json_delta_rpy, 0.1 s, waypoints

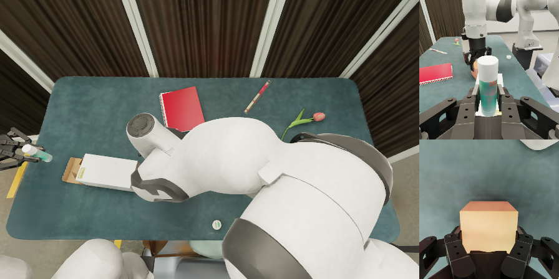R 371 156 54, 0 0 -100, -89 -46 0, 62. L 342 516 222, -5 -94 -33, -100 5 0, 23. Camera 137 -22 863, 39 2 -92, 4 -100 0

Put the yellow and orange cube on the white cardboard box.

{"right": {"position": {"x": -0.9, "y": 0.1, "z": 2.2}, "rotation": {"roll": -0.2, "pitch": 0.1, "yaw": 0.3}, "grip": 0.27}, "left": {"position": {"x": 0.4, "y": 0.3, "z": 0.0}, "rotation": {"roll": 0.0, "pitch": 0.0, "yaw": -0.1}, "grip": 0.00}}
